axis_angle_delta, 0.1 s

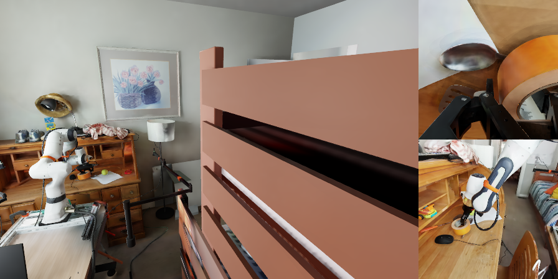R 681 -42 40, 31 -4 -95, -13 99 -8, 50. Camera -1668 -699 1016, 92 -27 -28, -28 -96 0

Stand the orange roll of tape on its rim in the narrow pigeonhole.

position: 0.5 -0.3 0.0; rotation: -0.33 -0.77 -0.55 1.3; gripper: 5.0
